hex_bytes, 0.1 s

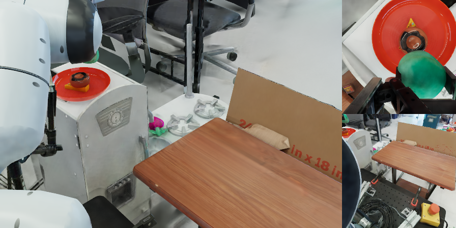R -244 544 1120, -4 100 2, -10 -2 99, 58. Camera 751, 0 56 83, 100 0 0

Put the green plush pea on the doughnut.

7FC7F9800808800804CBB
